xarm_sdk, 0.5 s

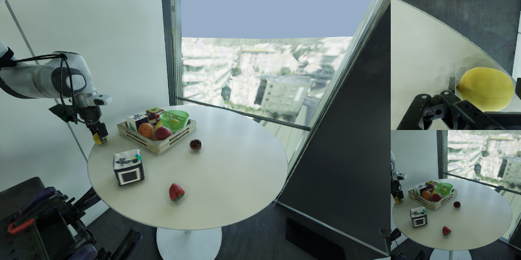R 416 280 21, -1 1 -100, -1 100 1, 77. Camera 240 -365 377, 72 48 -50, 57 -82 3
arm.set_servo_cartesian([415.7, 279.7, 20.7, 179.5, -0.7, -179.4])
arm.set_gripper_position(738)

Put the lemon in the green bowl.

arm.set_servo_cartesian([417.6, 277.3, 19.5, 179.9, -0.2, -179.3])
arm.set_gripper_position(696)
